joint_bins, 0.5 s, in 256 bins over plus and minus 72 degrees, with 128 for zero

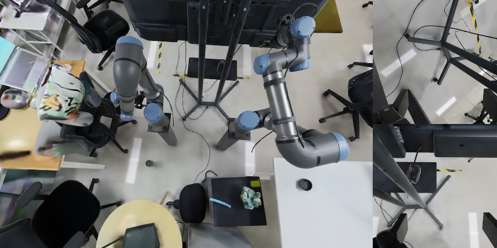R joints -72 -53 -113 -76 83 14, 370 -357 1271, 49 2 -87, 3 -100 -1, 87. L joints 6 -93 -156 -52 74 40, 191 436 807, 33 -46 -82, 78 -36 52, 88. Camera -348 -3 2055, 28 8 -96, 10 -99 -5

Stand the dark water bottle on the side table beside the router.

128 128 128 128 128 128 254 152 111 128 144 130 127 255
